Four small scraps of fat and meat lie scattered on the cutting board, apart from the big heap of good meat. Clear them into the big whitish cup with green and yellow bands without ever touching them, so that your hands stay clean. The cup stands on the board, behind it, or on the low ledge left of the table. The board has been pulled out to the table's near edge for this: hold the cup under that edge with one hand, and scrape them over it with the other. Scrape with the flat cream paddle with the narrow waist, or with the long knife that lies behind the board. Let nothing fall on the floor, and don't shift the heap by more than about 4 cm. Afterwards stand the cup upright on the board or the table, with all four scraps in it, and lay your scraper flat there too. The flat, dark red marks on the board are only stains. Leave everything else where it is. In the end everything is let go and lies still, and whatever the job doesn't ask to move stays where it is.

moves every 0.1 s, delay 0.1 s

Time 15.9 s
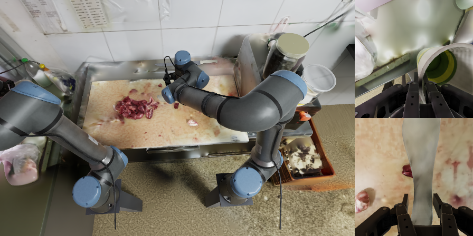C563 R510746414500600500489500599045 L286718395505599512537487592008

R565512466500503500490
R555511469
R544510473500502500490
R532507480
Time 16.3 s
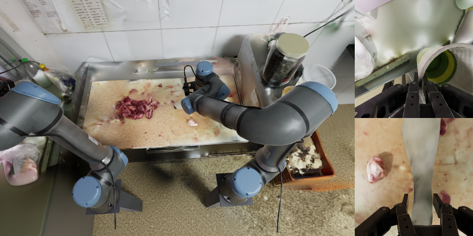C563 R533750402500600500493500600045 L286718395505599512537487592008

R519505487
R509502495
R503501499
hold
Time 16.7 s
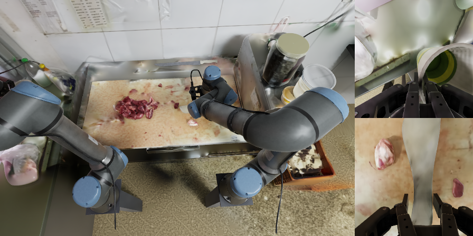C563 R539752398500600499493501600045 L286718395505599512537487592008

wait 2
L504500503
L517498510500501500492
L537496521499502500492
L560493530499503499492
L580491536499504499492
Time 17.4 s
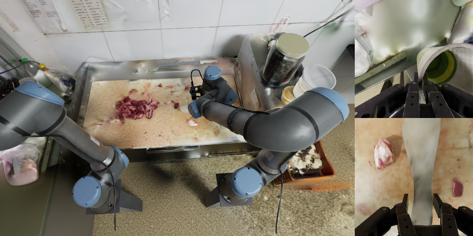C563 R539752398500600500493500600045 L294717399505599512538487592008

L599490538499505500492
L617489537499505500492
L632488531499506500492
L644488521499506500492
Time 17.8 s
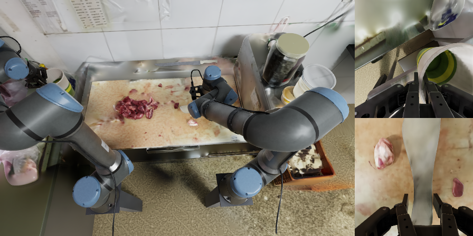C563 R539752398500600499493501600045 L330713413505599510543488590008

L653490508499507501492
L601494501499504501492
L602495490500505500492
L613495478500505500492
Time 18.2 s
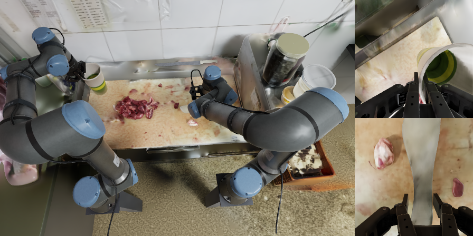C563 R539752398500600499493501600045 L375709417505599509549490586008

L603497478500505500492
L598497468500505500492
L604500454500506500492
L595500457500506500492
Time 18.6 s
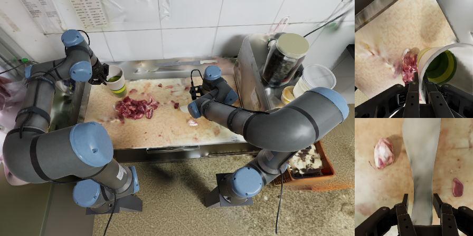C563 R539752398500600499493501600045 L412708409506599509554489583008

L584501450500505501492
L586503437500505501492
L612505406500508500492
L594506401500507500492
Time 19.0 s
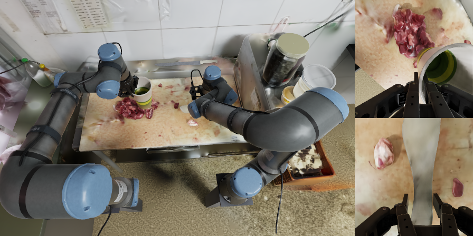C563 R539752398500600499493501600045 L448708388506599509560490579008

L577509400500507499492
L561510402500506499492
L547511406501506499492
L534511413501506500492
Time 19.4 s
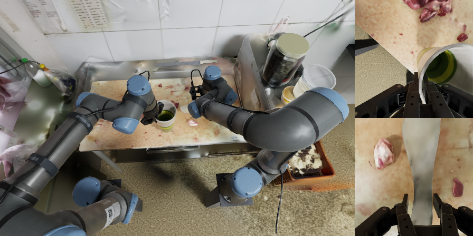C563 R539752398500600499493501600045 L477711349508599509567488573008

L524512423501505500492
L516511434500505499492
L510509447500503499492
L505507461
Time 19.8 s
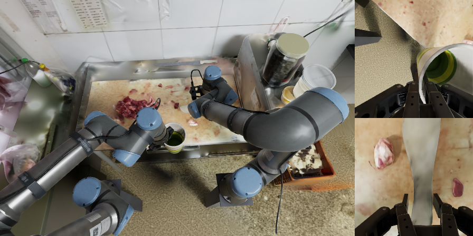C563 R539752398500600499493501600045 L485715324509599509571487569008

L503505476500501500492
L501503489
L500502496
hold
